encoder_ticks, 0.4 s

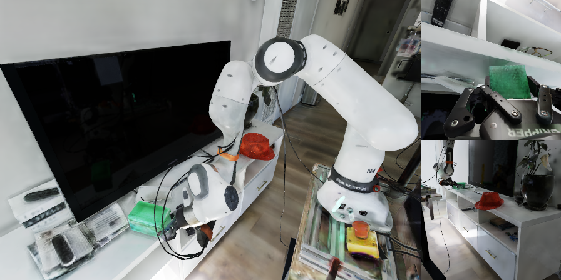R joints 8 56 25 -113 -145 139 143, 524 344 48, 69 17 -71, -23 97 1, 73. Camera 148 678 744, 42 -73 -54, -86 -51 3
2137,2684,2333,762,396,3626,3677,73

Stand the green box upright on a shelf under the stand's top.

2132,2663,2338,742,408,3625,3673,33
